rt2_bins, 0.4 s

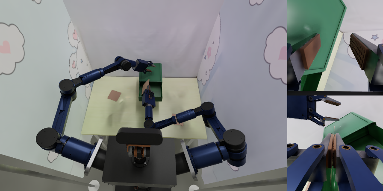R 500 -24 282, 98 3 -22, -9 -86 -51, 1. L 679 -48 286, 38 -66 -64, 32 -56 77, 45. Camera -187 -29 1282, 52 3 -85, 4 -100 -1

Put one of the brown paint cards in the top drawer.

0 131 129 114 127 135 129 255 128 128 128 128 128 128 103
